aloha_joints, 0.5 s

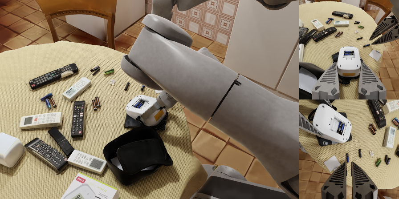R joints 19 -15 -128 -40 35 6 56, 665 -125 49, 12 17 -98, 92 35 18, 19. L joints -32 8 133 -110 -163 -29 55, 527 -7 63, 50 5 -86, 10 -99 0, 93. Camera 90 507 865, 44 -50 -75, -75 -66 0
[-0.566, 0.143, 2.326, -1.920, -2.842, -0.507, 0.961, 0.77, 0.323, -0.266, -2.231, -0.690, 0.615, 0.108, 0.973, 0.16]

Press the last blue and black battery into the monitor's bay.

[-0.566, 0.143, 2.326, -1.920, -2.842, -0.507, 0.961, 0.44, 0.326, -0.272, -2.235, -0.702, 0.612, 0.105, 0.969, 0.16]
